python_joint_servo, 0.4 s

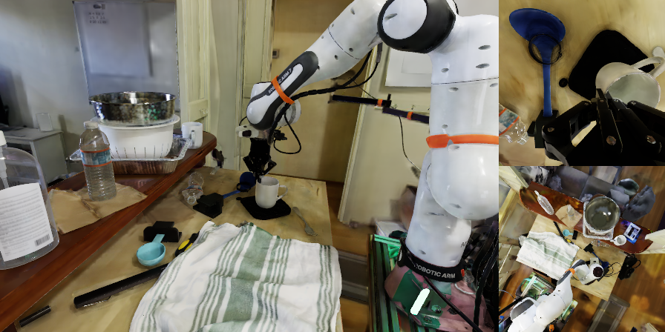R joints -3 11 -19 -126 7 137 -107, 509 -203 101, 0 0 -100, -98 18 0, 6. Camera 226 639 507, 33 -87 -37, -93 -37 5
arm.servo_j([-0.049, 0.189, -0.335, -2.206, 0.115, 2.392, -1.859])
arm.gripper.move(0.006)

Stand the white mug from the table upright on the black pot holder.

arm.servo_j([-0.049, 0.188, -0.337, -2.206, 0.115, 2.392, -1.859])
arm.gripper.move(0.030)
